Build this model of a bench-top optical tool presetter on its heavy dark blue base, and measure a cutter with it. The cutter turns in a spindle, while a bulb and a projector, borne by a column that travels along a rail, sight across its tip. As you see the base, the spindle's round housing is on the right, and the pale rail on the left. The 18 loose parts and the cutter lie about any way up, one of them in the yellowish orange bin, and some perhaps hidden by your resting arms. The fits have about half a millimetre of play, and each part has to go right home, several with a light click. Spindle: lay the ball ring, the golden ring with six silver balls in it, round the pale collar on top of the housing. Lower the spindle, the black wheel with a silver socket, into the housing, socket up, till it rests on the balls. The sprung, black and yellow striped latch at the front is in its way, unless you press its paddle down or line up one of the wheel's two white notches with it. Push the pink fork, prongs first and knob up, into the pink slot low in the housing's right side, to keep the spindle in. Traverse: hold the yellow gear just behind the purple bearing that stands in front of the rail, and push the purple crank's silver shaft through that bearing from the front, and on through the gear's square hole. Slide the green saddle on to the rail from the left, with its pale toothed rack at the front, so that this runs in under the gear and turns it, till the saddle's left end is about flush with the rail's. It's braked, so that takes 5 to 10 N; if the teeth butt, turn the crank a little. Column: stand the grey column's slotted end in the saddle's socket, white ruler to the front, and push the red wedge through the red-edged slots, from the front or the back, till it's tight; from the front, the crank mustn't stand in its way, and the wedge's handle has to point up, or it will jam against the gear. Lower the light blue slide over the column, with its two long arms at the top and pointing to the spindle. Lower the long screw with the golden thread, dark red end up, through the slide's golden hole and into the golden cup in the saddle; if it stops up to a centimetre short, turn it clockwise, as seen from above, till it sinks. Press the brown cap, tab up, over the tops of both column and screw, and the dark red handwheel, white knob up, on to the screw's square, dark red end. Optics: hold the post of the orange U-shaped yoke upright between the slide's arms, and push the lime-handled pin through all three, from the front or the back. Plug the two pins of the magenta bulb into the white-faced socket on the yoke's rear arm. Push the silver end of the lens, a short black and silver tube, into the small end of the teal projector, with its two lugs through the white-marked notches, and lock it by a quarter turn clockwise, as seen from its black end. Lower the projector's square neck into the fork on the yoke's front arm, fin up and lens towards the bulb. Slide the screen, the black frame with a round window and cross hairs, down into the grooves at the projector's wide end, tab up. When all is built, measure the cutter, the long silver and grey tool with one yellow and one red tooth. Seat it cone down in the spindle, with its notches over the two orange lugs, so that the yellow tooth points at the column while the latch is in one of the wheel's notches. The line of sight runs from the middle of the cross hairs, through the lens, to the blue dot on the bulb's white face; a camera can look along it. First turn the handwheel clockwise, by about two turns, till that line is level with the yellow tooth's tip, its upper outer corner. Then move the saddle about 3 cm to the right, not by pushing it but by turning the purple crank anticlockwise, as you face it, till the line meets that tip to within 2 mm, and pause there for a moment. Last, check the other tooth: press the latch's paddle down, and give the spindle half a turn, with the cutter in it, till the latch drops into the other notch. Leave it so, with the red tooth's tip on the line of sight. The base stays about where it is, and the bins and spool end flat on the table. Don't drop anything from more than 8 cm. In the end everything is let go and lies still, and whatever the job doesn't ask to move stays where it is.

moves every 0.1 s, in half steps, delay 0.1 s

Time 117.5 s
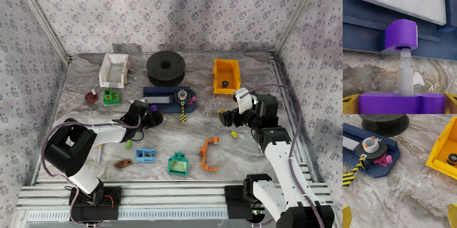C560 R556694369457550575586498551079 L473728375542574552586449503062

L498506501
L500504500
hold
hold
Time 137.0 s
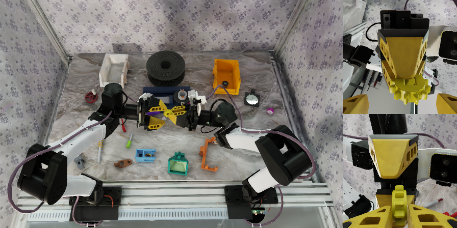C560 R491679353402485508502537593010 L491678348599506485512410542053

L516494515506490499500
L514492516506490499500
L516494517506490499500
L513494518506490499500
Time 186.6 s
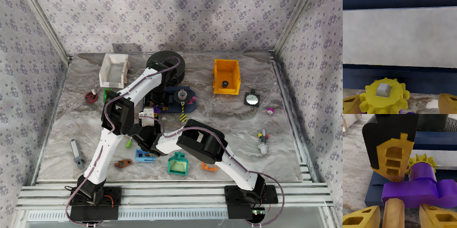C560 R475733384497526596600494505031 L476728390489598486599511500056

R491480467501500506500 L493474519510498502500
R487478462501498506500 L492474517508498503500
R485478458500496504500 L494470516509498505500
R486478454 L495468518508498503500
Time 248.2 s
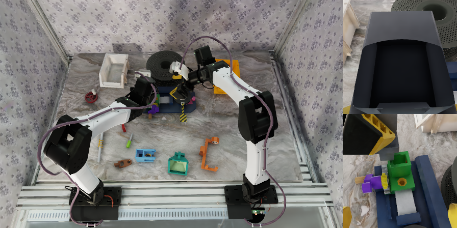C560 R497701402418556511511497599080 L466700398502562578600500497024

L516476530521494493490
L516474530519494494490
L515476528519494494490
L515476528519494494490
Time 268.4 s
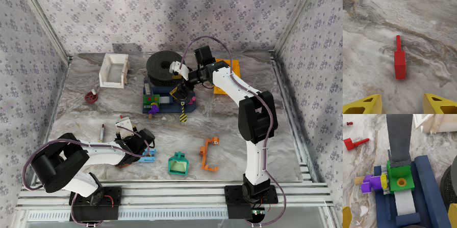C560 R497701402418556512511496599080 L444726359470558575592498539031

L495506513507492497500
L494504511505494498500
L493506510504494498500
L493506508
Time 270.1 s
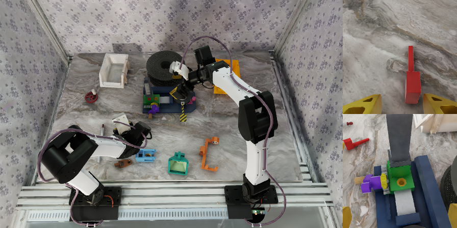C560 R497701402418556512511496599080 L438729365465560571589497546031

L514516516492512497500
L514514516494512496500
L514512516495512498500
L511514515495510498500
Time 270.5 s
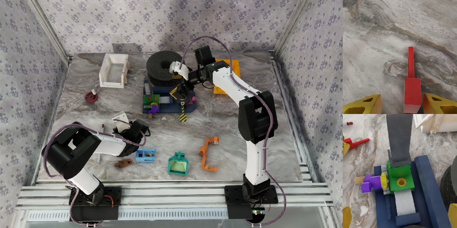C560 R497701402418556512511496599080 L438731367465562571589498545031

L511514515495510498500
L512512517496510495500
L515510513496510495500
L518506510497510497500
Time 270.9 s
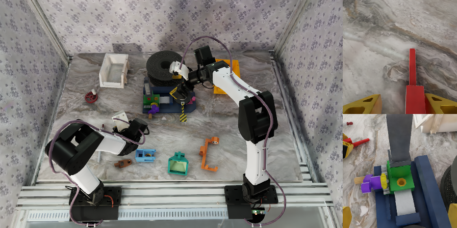C560 R497701402418556512511496599080 L436733369465562570589499545031

L519504507497510497485
L517504503497510497485
L516504501497510497492
L516506501497510497500
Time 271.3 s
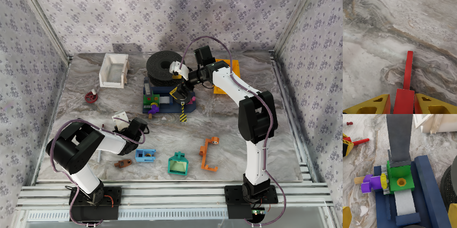C560 R497701402418556512511496599080 L437733369467562571590498544017

L513506500497508497500
L509504500497506497500
L505504498497504499483
L502502499500502500483
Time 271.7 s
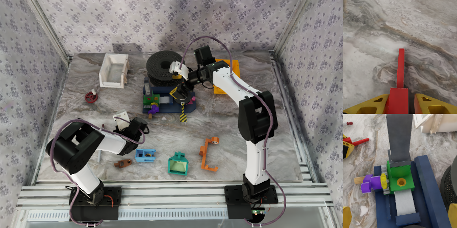C560 R497701402418556512511496599080 L439733370469564571591498541011

L499500498500500500489
L499500498500500500489
L497500497500498500489
L497500497
L497500497
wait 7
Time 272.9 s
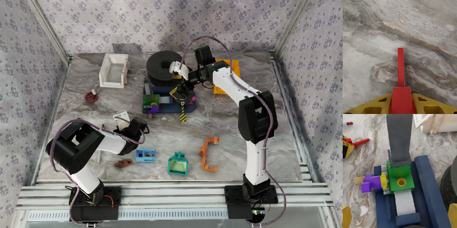C560 R497701402418556512511496599080 L439733370470564571591497541011

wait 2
L497496499
L497492497
L497486499
L497482499
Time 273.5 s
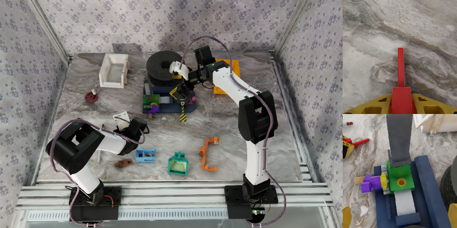C560 R497701402418556512511496599080 L439733370470564571591497541011

L499478498
L501472502
L502464505
L504458509
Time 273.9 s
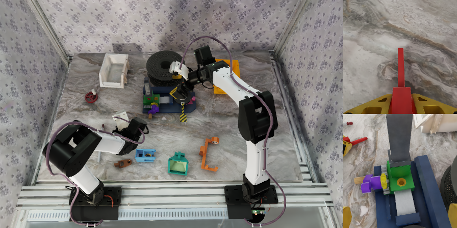C560 R497701402418556512511496599080 L438732368469565569591500542011

L516446510504504498490
L526434513505508498490
L550442514508518499490
L579454514509530500490
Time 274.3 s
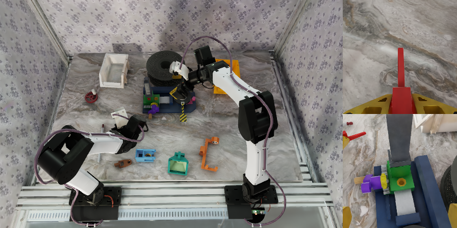C560 R497701402418556512511496599080 L439725369471563571591497540011

L578472513506532504490
L586472516508534503490
L596470522511538499490
L595470525512536497490
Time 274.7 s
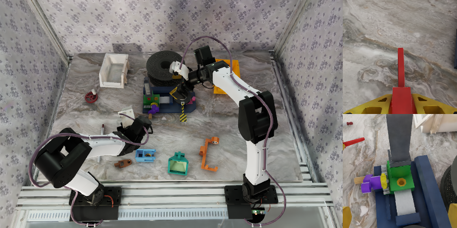C560 R497701402418556512511496599080 L449723369479562576597500526011

L598472526514536496490
L596472527514536496490
L588472524511532495490
L581472529510530493490
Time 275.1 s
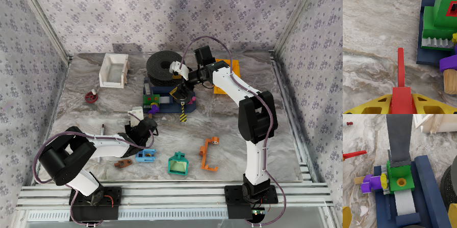C560 R497701402418556512511496599080 L459722370490560579599501512011

L574470532510526493490
L563476528510522493490
L552478531508518494490
L542478534508514494490
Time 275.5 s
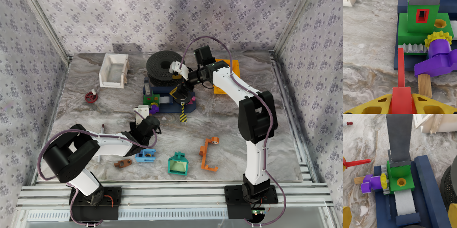C560 R497701402418556512511496599080 L463721373496559580600501505011

L539476537508512494490
L535476533507510492490
L529478535507508492490
L524480538507506492490
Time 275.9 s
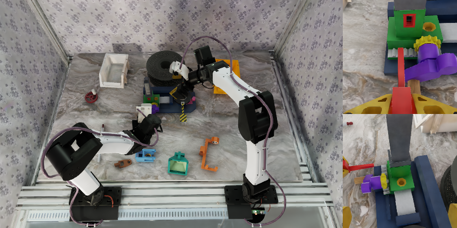C560 R497701402418556512511496599080 L466721375498559581600501502011

L525482539507506492490
L524480538507508492490
L525478530507508492490
L525478526508508494490
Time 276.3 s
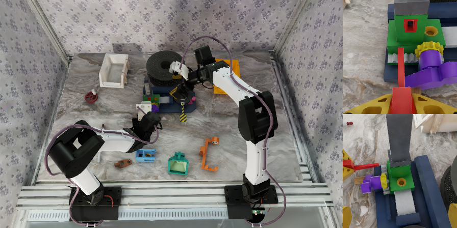C560 R497701402418556512511496599080 L465721377498559580600501502011

L526478523508508494490
L526478523510506493490
L526478523509506491490
L525478521507506492490
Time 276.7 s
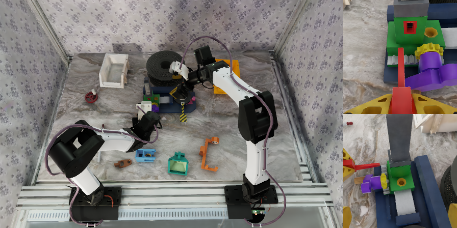C560 R497701402418556512511496599080 L466721378498559581600501502011

L522480519507506492490
L512486512505504496490
L505496506
hold
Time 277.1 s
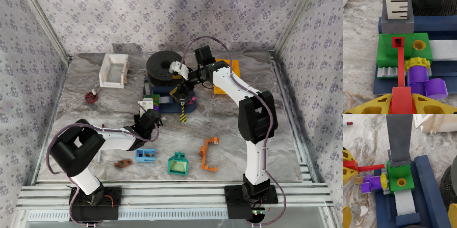C560 R497701402418556512511496599080 L468719380502556583600498499011

hold
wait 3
L497500503502498499490
L496500506
L493500508505498498490
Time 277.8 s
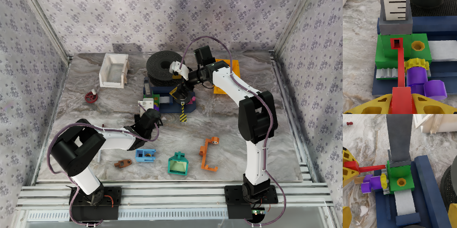C560 R497701402418556512511496599080 L468719381502556583600497499011

L493500510505498498490
L496500506
L496504500
L497506497
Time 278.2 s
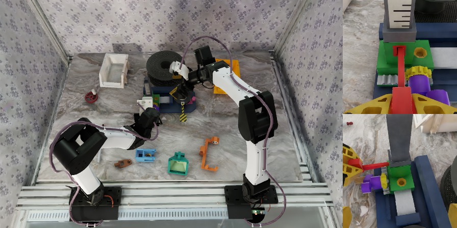C560 R497701402418556512511496599080 L468718382502554584600496500011

L496506495
L496508495
L496508495
L496506495
L496506495
L496506495
L496506495
L496506495
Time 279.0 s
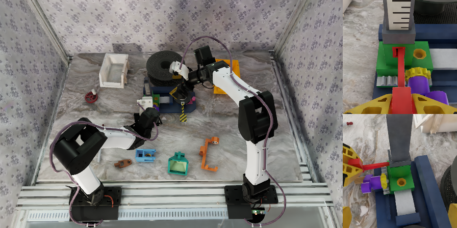C560 R497701402418556512511496599080 L468718382503553585600495500011

L496508495
L496506495
L497504497
hold
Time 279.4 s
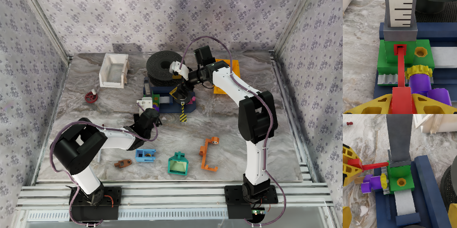C560 R497701402418556512511496599080 L468719382502554584600496500011

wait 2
L499502503
L500502504
L501502506500500500490
L501502508
L503498507
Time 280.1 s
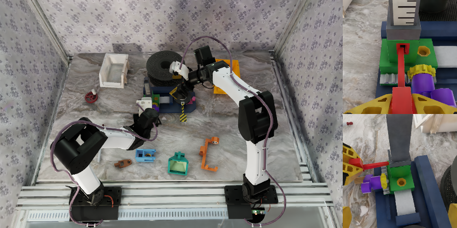C560 R497701402418556512511496599080 L467720382502554584600497500011

L505494506
L507492506
L507492506
L507492506
L507492506
L507492506
L505494506
L505494506
L507492506
L505492506
L505492506
L504492505
L504492505
L504492505
L504492505
L504492505
L504492505
L504492505
L504492505
L504492505
L504494505
L504494505
L504492505
L504492505
L504492505
L504494505
L504494505
L504494505
L504492505
L504492505
L504492505
L504492505
L503492507
L505492511
L504492514504502498490
L503492516
L505492520
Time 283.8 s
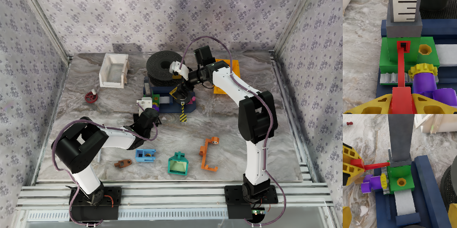C560 R497701402418556512511496599080 L467720382502555584600498500011

L504492523
L504490524505500496490
L499492522
hold
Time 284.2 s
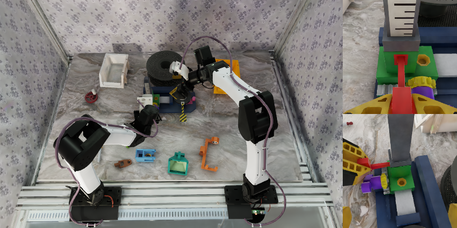C560 R497701402418556512511496599080 L468719386502553585600496500011

hold
L498500496
L498500496
L498500496
L498500496
L498500496
L498500496
L498502496
L498502496
L498502496
L498502496
L498502496
L498500505
L499500512
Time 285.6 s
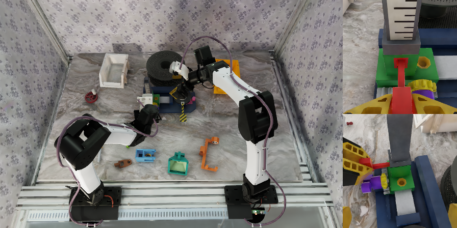C560 R497701402418556512511496599080 L468719387502553585600496499011

L498500521
L499500527
L499500531
L501500535
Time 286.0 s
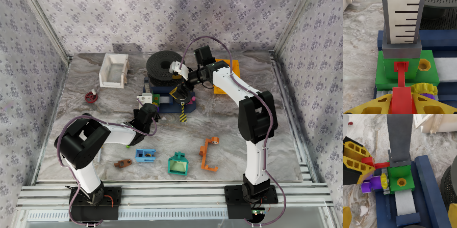C560 R497701402418556512511496599080 L467719389504553585600495498011

L501500530
L499500527
L499500522
L500500524
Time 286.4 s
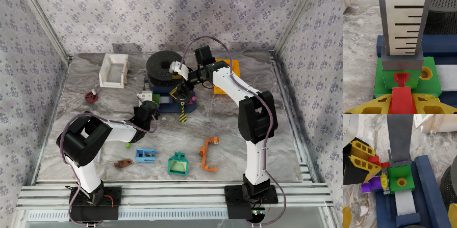C560 R497701402418556512511496599080 L467719391504553585600495498011

L500500529
L501500530
L500498533
L501500535
L500498539
L500498538
L501498530
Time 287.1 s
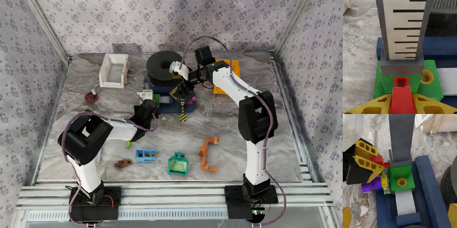C560 R497701402418556512511496599080 L467719392503553585600496498011

L501500530
L500498529
L500498529
L500498529
L500498529
L500498529
L500498529
L500498529
L500498529
L500498529
L500498529
L500498529
L500498520
L501498513497498499490
L502498505
L502498499
hold
L501500502
L502498505
L501500506496500500490
L500500509495500502490
L500502509494498501490
L501502511493498499490
L500500513494496496490
L498498514496496495490
L499498516497496499490
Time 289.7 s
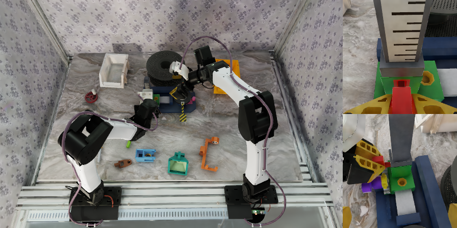C560 R497701402418556512511496599080 L467719393503553585600497498011

L500498515
L499498518
L500500520496498500490
L500500520
L500500520
L501500517
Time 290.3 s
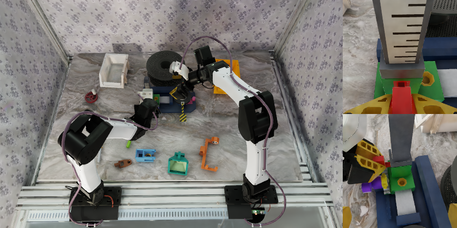C560 R497701402418556512511496599080 L467719393503554584600497498011

L501500517
L500500515
L501500513
L501502511
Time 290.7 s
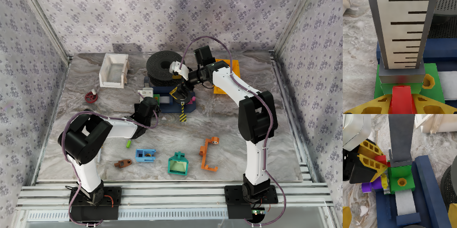C560 R497701402418556512511496599080 L467719394503555584600497498011

L501500508
L501502508
L501502508
L501502508
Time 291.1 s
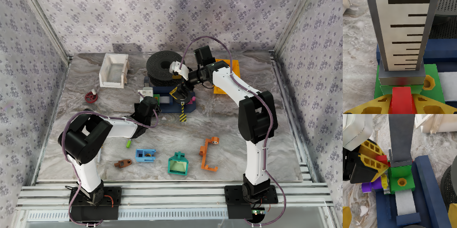C560 R497701402418556512511496599080 L468719394503555583600497498011

L501502508
L501500508
L501500508
L501502506
L501502506
L501502506
L498498510
L492494512504496498490
L496494511
L500492509
L496496511
L494496511
L494496511
L492496512
L496494511503498497490
L498492510
L498494510
L498494510
L496494511
L498494510
L498494510
L496494511
L496494511
L498494510
L496494511
L496494511
L498494510
L496494511
L496494511
L498494510
L496494511
L498498505502498499490
L500502500500500500490
L500502500500500500525
L501502502500500500525
L500502500500500500519
L499510494
L499514489
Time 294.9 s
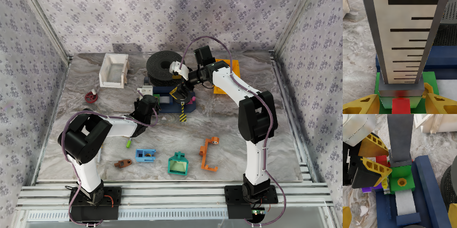C560 R497701402418556512511496599080 L468717396504553584600496499035

L499514489
L497510484
L497506479
L495502469
L493496459
L491490447
L491478441
L489468452
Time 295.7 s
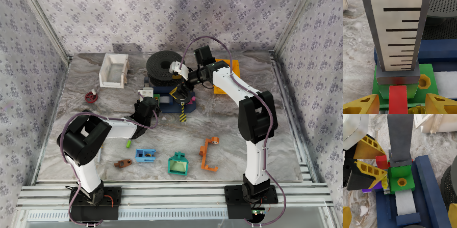C560 R497701402418556512511496599080 L469717392505554584600496496035

L484470465497496503500
L478474466495498504500
L474472463494504507500
L473470451496516506500
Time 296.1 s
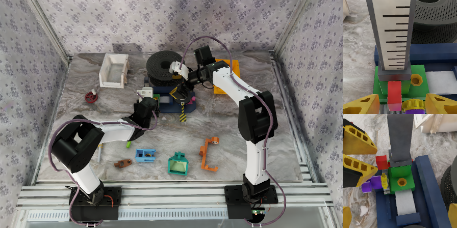C560 R497701402418556512511496599080 L469711390506553585600495496035

L473476440494530507500
L474492428493542510508
L475498426493548510508
L481504421494554511508
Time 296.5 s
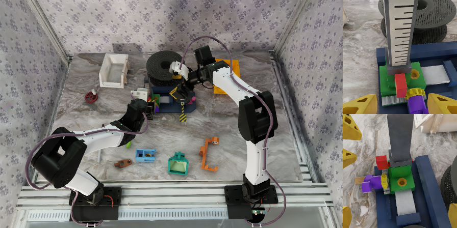C560 R497701402418556512511496599080 L465705383519552583598495481042

L488504420493558510505
L489510419493560510507
L492516416493562510505
L494524410493564510506
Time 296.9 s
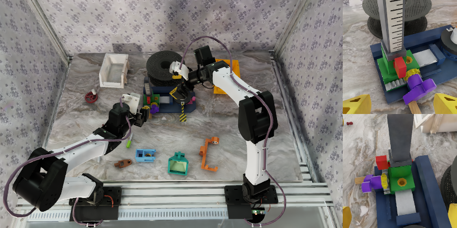C560 R497701402418556512511496599080 L460702375540551576590497456052

L497530407493564510500
L499532406493566508506
L500536403491566509505
L501538401490568507500
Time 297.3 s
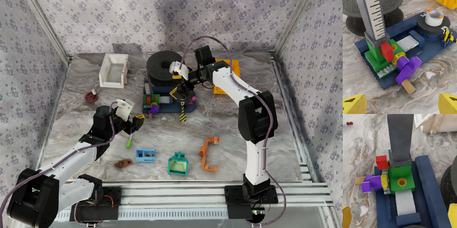C560 R497701402418556512511496599080 L457702368554552566578500437058

L502542394490568507500
L503546391491568504500
L503550386490570502500
L504548388489566501500
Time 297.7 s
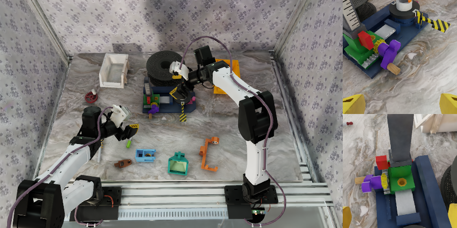C560 R497701402418556512511496599080 L454705360567554551558503419059

L506546392488562497500
L509538404487556495500
L509526414489550494500
L510512425492544493500
